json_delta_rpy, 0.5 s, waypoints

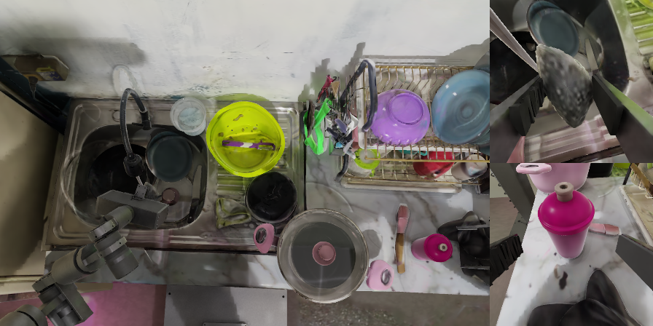R 323 -683 268, 1 81 -59, 100 -4 -3, 96. L 449 204 244, 41 -11 -91, -24 -97 1, 44. Camera 253 -77 1362, 26 1 -96, 2 -100 0

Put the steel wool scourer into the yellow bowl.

{"right": {"position": {"x": -0.1, "y": -0.2, "z": 0.0}, "rotation": {"roll": 0.0, "pitch": 0.1, "yaw": -0.1}}, "left": {"position": {"x": 62.3, "y": -171.6, "z": 39.6}, "rotation": {"roll": -1.6, "pitch": -8.5, "yaw": -14.7}, "grip": 0.00}}
